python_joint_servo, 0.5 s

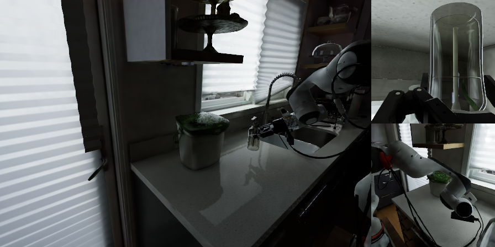R joints -33 14 -10 -118 79 118 -126, 583 -285 367, 74 46 -49, -52 85 0, 69. Camera 50 610 720, 76 -58 -29, -60 -80 2
arm.servo_j([-0.584, 0.247, -0.170, -2.061, 1.374, 2.064, -2.191])
arm.gripper.move(0.069)

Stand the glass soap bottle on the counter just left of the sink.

arm.servo_j([-0.659, 0.159, -0.235, -2.176, 1.367, 2.012, -2.239])
arm.gripper.move(0.029)
